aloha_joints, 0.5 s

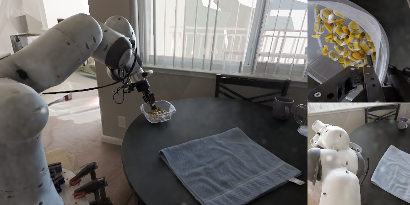R joints 19 60 31 -70 -61 104 74, 632 351 40, 23 -49 -84, 19 87 -46, 15. Camera 48 -503 531, 52 75 -41, 83 -56 2
[0.337, 1.055, 0.539, -1.218, -1.072, 1.820, 1.292, 0.17]

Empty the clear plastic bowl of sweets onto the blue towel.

[-0.096, 0.641, 0.619, -1.778, -0.976, 2.227, 1.334, 0.00]
